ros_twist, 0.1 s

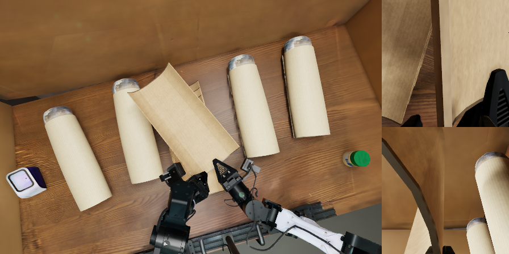R 299 -11 231, 93 38 -3, -3 -1 -100, 2. L 267 54 259, 41 -53 -75, 29 -70 65, 29. Camera 313 70 1034, 15 -4 -99, -28 -96 0

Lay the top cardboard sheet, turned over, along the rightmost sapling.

right_twist: {linear: {x: 0.000, y: 0.000, z: 0.000}, angular: {x: -0.05, y: -0.01, z: 0.00}}
right_gripper: {position: 0.000}
left_twist: {linear: {x: -0.004, y: 0.013, z: 0.038}, angular: {x: -0.02, y: -0.04, z: 0.01}}
left_gripper: {position: 0.030}
